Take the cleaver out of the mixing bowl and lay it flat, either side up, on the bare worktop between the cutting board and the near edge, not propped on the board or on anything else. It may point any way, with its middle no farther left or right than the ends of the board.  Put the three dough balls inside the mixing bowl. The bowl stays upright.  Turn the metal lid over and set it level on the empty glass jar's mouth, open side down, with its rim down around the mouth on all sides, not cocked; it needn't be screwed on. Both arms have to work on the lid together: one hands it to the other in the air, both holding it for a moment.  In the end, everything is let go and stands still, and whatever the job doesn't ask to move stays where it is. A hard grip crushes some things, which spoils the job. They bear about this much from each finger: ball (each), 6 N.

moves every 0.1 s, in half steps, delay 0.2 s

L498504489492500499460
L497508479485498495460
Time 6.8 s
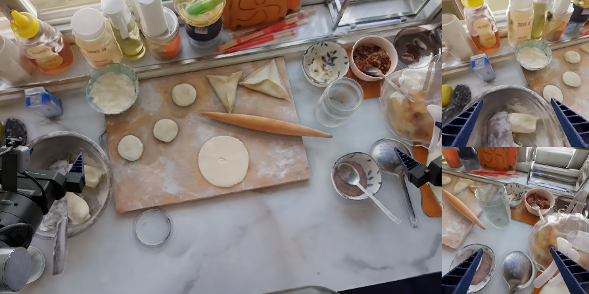C577 R596711307458559569585499552104e629625206 L412711299510558581599498489103e417698187

L493508468477496494465
L492512460471496491485
L489512458467496490494
L487514455465496490500
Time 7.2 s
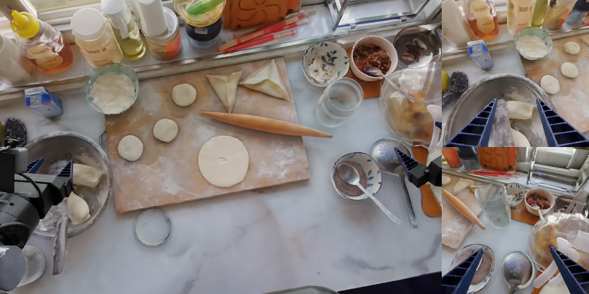C577 R596711307458559570585499552104e629625206 L412713293511568572599493491058e413695189

L489512456467496492500
L489514456467494492500e448450507
L492514454465496490500e444442505
L488518451465496492500
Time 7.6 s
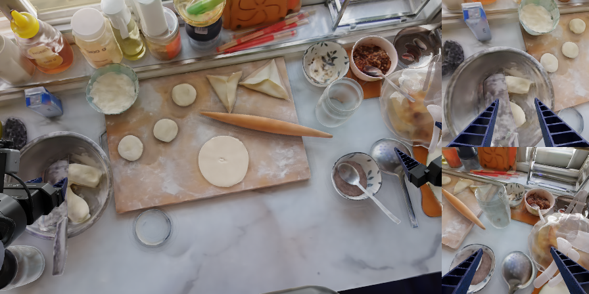C577 R596711307458559570585499552104e629625206 L410716284515583554599484498055e406689194

L490518452465496490500
L492516454465496490500e463450514
L491514456465494490500e462442510
L489516458469496493500
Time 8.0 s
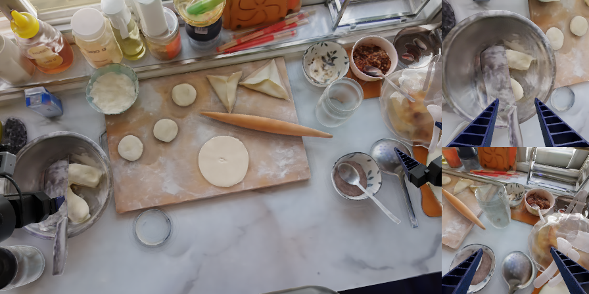C577 R596711307458559570585499552104e629625206 L408719274520593532597477505055e398681196

L495512471479498494500
L496508477483498495500e481466505
L496506477483498495500e477456502
L491508478484498497500
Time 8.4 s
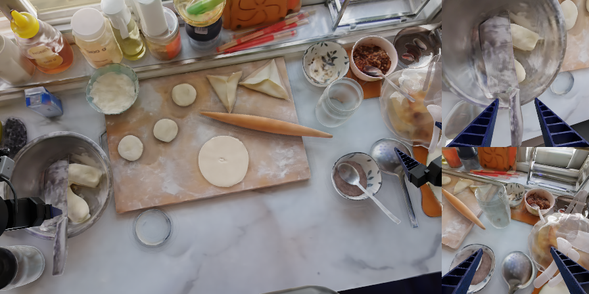C577 R596711307458559570585499552104e629625206 L407722266525596514596473512055e393673199

L496506485488498498500
L498504488490498498500
L498504488490498498500e484462499
L498504488490498498500e480452499
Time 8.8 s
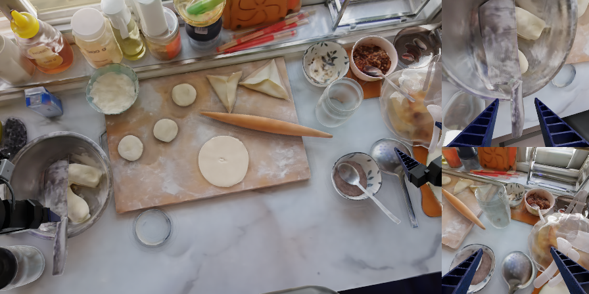C577 R596711307458559570585499552104e629625206 L406723263527596505595473516055e390667200

L492504487490498498500
L500504490492500497500
L499502494
Le494482497
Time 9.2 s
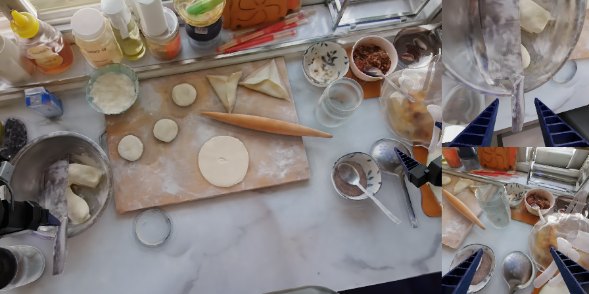C577 R596711307458559570585499552104e629625206 L406724260528596499594472519055e388662200

Le494482497
hold
hold
hold
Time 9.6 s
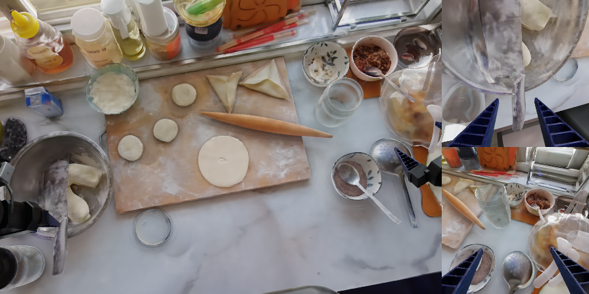C577 R596711307458559570585499552104e629625206 L406724260529596498594472519055e387660200

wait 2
L506512501
L514524500499500496500
L516530499
L512528500e496488499
L510524500e494480499
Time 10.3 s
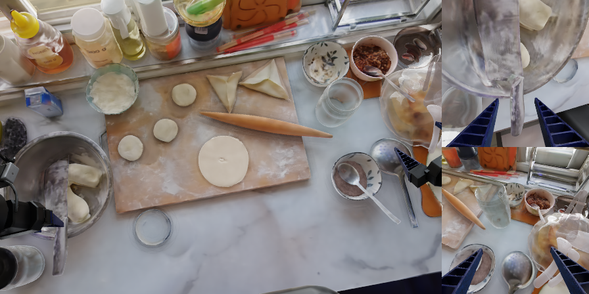C577 R596711307458559570585499552104e629625206 L408727260530595498594471519055e388661200

L505518495498500500500
L507512497
L504510499
L504512499
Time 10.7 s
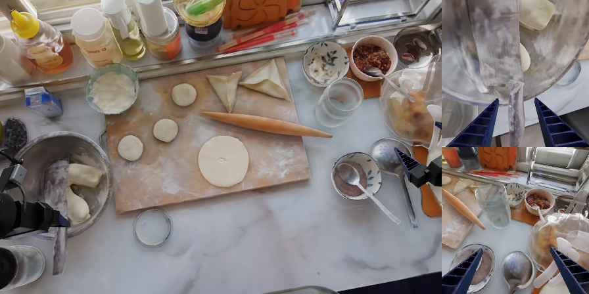C577 R596711307458559570585499552104e629625206 L409731260531595498593470519055e387660201

L504514499e498492500
L504514499e498490502
L502512498
L502506498
